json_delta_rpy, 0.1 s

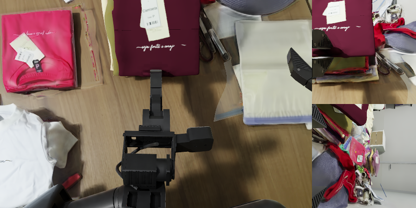R 379 -337 226, 93 27 -26, 28 -96 0, 108. L 398 -19 126, 85 -24 -46, -44 13 -89, 16. Camera 190 39 860, 20 -5 -98, -27 -96 0

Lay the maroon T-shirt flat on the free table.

{"left": {"position": {"x": -0.9, "y": -0.5, "z": 1.5}, "rotation": {"roll": -0.1, "pitch": -0.3, "yaw": -0.1}, "grip": 0.00}}
